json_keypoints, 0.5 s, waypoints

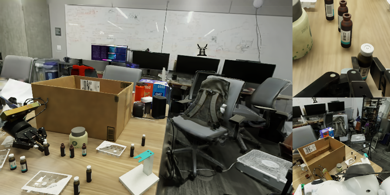R 475 206 38, -1 -89 -45, -100 2 -2, 17. Camera 27 -302 449, 95 17 -27, 20 -97 9
{"arm": {"points": [476.9, 313.0, 91.8, 493.8, 205.2, 38.4, 456.7, 206.1, 37.8]}}

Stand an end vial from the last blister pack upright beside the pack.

{"arm": {"points": [476.2, 312.9, 95.3, 499.9, 206.4, 38.9, 447.4, 207.6, 39.0]}}
